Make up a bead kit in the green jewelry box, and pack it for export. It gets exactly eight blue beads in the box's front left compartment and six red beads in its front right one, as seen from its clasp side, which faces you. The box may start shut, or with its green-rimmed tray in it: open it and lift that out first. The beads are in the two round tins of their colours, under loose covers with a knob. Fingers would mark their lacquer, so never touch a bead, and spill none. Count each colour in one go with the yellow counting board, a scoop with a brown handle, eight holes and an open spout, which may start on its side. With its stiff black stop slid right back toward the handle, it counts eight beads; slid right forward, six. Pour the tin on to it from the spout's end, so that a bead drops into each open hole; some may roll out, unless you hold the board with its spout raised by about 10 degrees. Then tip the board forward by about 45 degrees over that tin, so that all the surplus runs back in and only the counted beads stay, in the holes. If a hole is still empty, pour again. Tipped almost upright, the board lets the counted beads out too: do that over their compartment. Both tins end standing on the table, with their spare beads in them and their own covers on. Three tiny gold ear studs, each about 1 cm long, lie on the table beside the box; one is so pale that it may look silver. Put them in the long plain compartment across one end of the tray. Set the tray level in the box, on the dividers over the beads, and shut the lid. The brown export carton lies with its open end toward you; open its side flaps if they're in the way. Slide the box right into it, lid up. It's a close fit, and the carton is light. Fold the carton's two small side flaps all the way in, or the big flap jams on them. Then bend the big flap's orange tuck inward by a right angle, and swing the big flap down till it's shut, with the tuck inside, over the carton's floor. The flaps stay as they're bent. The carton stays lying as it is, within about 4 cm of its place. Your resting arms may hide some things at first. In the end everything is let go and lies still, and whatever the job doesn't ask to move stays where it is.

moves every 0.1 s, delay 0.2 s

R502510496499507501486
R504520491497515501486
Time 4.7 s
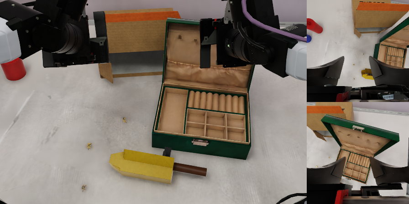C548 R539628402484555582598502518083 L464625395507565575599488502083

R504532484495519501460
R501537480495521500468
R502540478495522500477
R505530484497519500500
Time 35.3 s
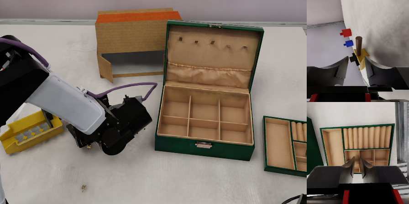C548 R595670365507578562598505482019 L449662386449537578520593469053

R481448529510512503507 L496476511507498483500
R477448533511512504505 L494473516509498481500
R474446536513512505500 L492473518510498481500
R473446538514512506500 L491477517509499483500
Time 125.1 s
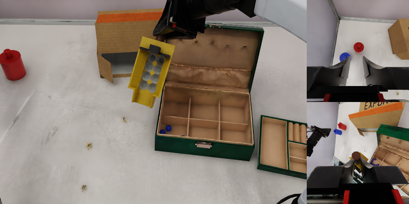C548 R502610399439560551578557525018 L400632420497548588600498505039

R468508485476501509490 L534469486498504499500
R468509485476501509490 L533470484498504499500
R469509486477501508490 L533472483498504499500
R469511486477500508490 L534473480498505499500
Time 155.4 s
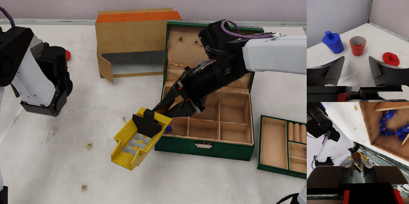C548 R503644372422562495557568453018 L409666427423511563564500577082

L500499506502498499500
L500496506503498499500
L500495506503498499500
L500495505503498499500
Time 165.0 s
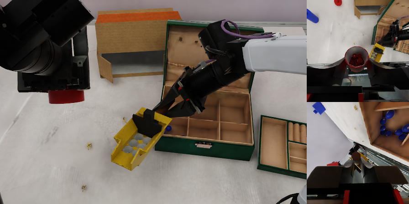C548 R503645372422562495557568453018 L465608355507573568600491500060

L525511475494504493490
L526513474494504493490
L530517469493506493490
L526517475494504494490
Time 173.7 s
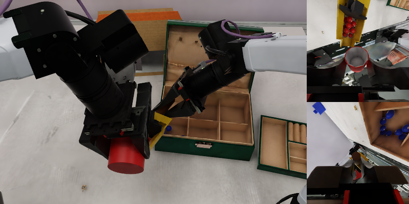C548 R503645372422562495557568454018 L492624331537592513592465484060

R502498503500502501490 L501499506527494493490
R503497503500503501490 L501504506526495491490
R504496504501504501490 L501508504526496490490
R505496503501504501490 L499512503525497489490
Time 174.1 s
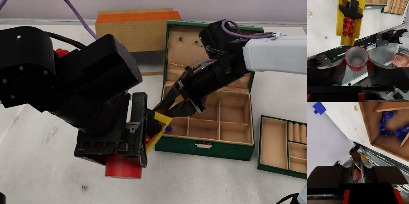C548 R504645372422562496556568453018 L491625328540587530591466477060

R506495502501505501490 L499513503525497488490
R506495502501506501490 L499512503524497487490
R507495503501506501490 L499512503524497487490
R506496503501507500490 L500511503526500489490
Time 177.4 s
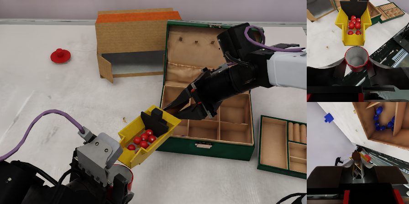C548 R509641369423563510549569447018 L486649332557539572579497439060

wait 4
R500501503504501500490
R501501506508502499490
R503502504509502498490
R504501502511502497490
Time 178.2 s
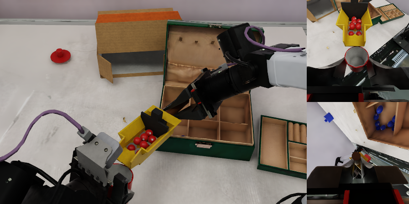C548 R509641369423563510549569447018 L486649332557539573579497439060

R505497501511501494490
R506495500510501491490
R505493503509501490490
R505492505509502490490
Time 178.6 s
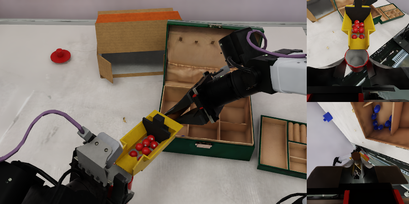C548 R510642367424563512551570451018 L486649332557539573579497439060

R503489507511502491490
R503487508512502491490
R503487508512502491490
R503487509512502491490
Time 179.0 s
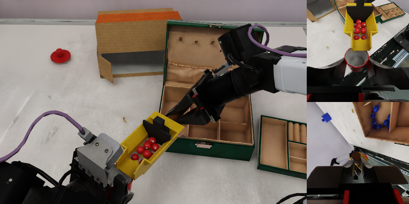C548 R511640365427567515555570454018 L486650332557539572579497439060

R503487509512502491490
R503487509512502491490
R503486509512502491490
R504486509512502491490
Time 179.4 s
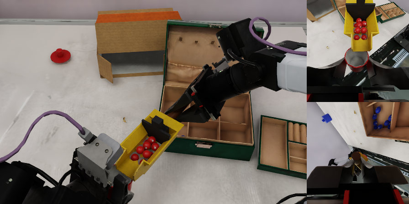C548 R511637365430569518558570458018 L486650332557539572579497439060

R504487509511503492490
R504486509511503492490
R504486509511503492490
R503485510512503492490
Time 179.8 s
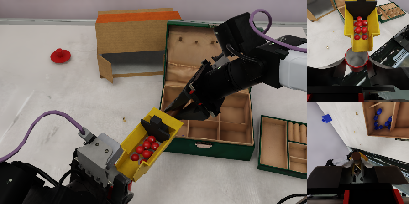C548 R510635365433571522562569462018 L486650332557539572579497439060

R503485510512503492490
R503485510512503492490
R503484510512503492490
R504484510513503492490
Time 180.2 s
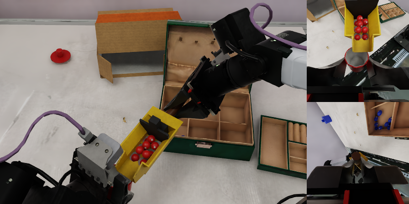C548 R510632364437573525565568466018 L486650332557539572579497439060

R504484510513503492490
R504484510513504493490
R504484510513504492490
R504484510513504492490
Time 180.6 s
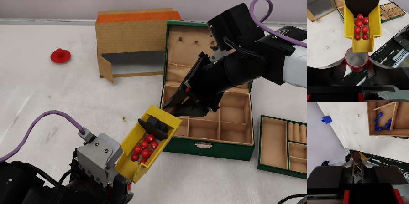C548 R509630363439574529568567470018 L485650332557539572579497439060

R504484510512504492490
R505485510512504492490 L501498500
R505484510513504492490 L501498500
R505484510513504492490 L501498500
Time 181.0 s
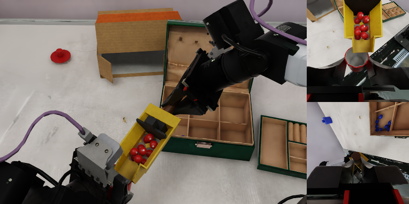C548 R509628363442575532570566473018 L485650332557540572579498439060

R504483509513504492490 L501498500
R504484509513504492490 L501498499
R504484509513504491490
R504484509513504491490
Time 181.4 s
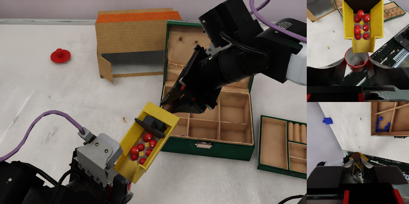C548 R508625362445575537573565477018 L485650332557539572579498439060

R505484509513504491490 L501498499
R505484509513504492490 L501498499
R505485510513505492490 L501498499
R505485510513505492490
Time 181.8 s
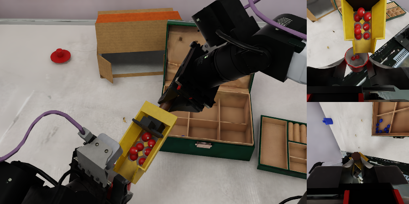C548 R507622360448575541576562482018 L485650332557540572579498439060

R505485510513505491490 L501498499
R505485510513506491490 L502498499
R505485509514506490490
R505486510514506490490
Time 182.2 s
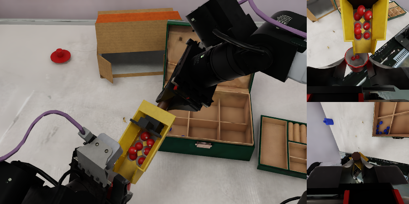C548 R506620359451574545578561486018 L485650332557540572579498439060

R505486510514507490490
R505487510513507490490
R504487509514507490490
R504487509514507490490
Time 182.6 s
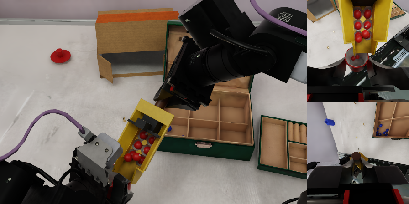C548 R505616358453573550581558491018 L485649332557539572579498439060

R503487509514507490490
R502487509513507490490
R502488510511507493490
R502489510510506495490
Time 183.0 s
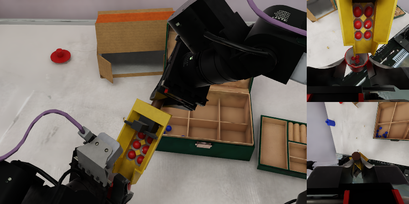C548 R503613356457571556584554497018 L485649332557539572579498439060

R501490511508505498490
R499490511507504500490
R499490511506504500490
R499490511506504500490
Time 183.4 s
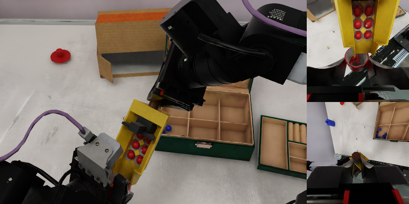C548 R502612355458570558585552499018 L485649332557540572579498439060

R499490511506504500490
R499490511506504500490
R499490511506504500490
R499490511506504500490
R495489510503501504490
R493489508500498508490
R496491510496498511490 L499502500
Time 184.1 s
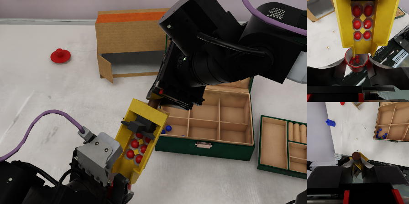C548 R502611355458570558585552500018 L486649332557539573580497440060

R498492512492497514490 L499502500
R502494515492499514490 L498503500500501503490
R504496514492500513490 L497504500500502503490
R503498509494499511490 L497504499500502504490
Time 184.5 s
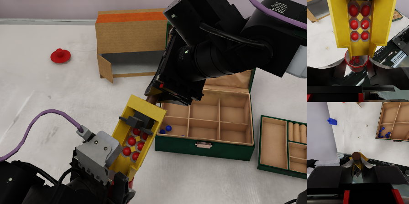C548 R501611357453571553582557497018 L486648332557538573580495440060

R503498506496500508490 L497504499500502503490
R504499506499501505490 L497505499500502504490
R505499506500502503490 L497506499500502504490
R508500508501504502490 L497505499500502504490
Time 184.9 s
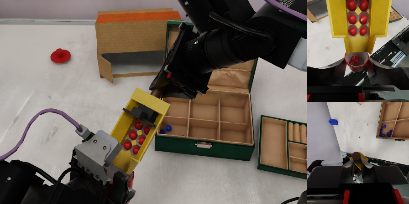C548 R503612360450572548579561491018 L486648332557537573580495440060

R509501508501504501490 L498505499500501503490
R508502507501504501490 L498504500
R507501505501503501490 L499502500
R506501505501503501490
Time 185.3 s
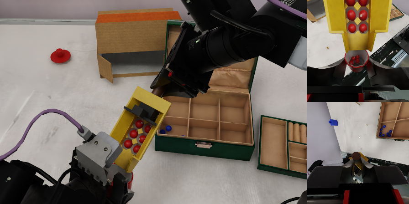C548 R504612361450572548579561490018 L486649332557539572579497439060

R506501505501503501490
R506501505501503501490
R505500504501503501490
R503498503
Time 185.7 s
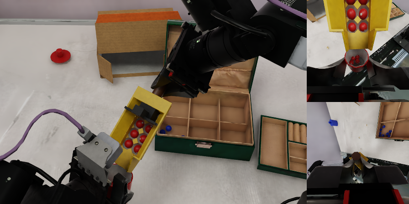C548 R505612361451572549579561489018 L485649332557539572579497439060

R500497503
R499498503
R499499503
R499500503
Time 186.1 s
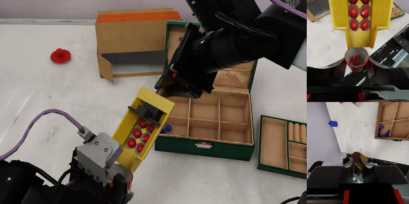C548 R506612361451572549578561489018 L485649332557539572579497439060

R499499502
hold
hold
hold
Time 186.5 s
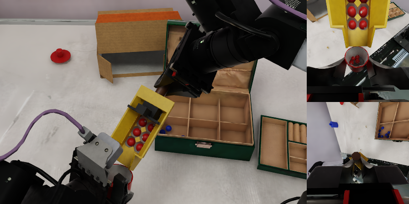C548 R505612362451571550578562489018 L485649332557539572579497439060

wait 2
R502502497498497499490 L493501501501497500490
R506503495496494497490 L486502502502494500490
R508498498497492497490 L482502497503494500490
R508493500497490497490 L480501492503495500490
R506489509502485500490 L482495499504493499490
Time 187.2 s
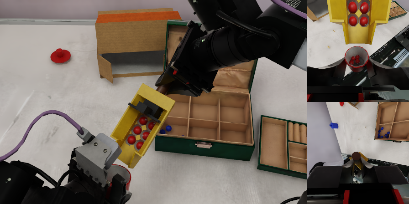C548 R507612363451572550578561488018 L483650331555540573580499440060

R503485518507481503490 L484487508504490498490
R509493522509477503490 L489481527505486496490
R512498523510474502490 L493480540505485497490
R514504517507474500490 L491481550505483497490
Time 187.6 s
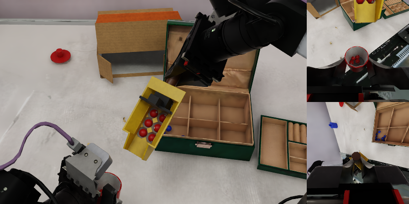C548 R511611368449571548579561493018 L480651329553540575581501442060

R515510510504474498490 L490483549505484497490
R510511502502476498490 L492490537504490499490
R509511499501477499490 L491496534504491501490
R511510497500478499490 L490497535504491501490
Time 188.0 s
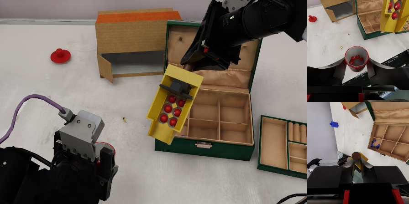C548 R519612378443568545579560509018 L475645346536535587593498463060

R513511497498479499490 L489496538505490500490
R513511499498480499490 L487495540505489499490
R511508499498480500490 L487494539506490499490
R510503500500480501490 L487493540506489498490
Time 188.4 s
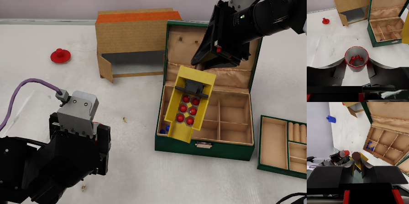C548 R524615381440569540579559518018 L471645356524533592597501475060

R505497497501482503490 L494494529505494498490
R505497497501483503490 L493495529505494497490
R505498496500482503490 L491495530505494497490
R507499499500482503490 L484496537506490497490
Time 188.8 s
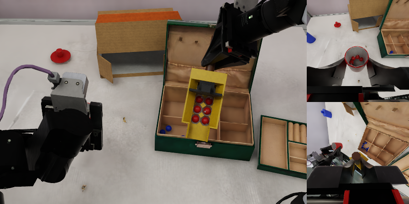C548 R529619385437570534578556527018 L465643368509528596599502489060

R505498498499484503490 L488494531506492497490
R505499496499484503490 L490492531506493496490
R505498495499484504490 L489491533507493496490
R507498497499483504490 L483490539508490495490
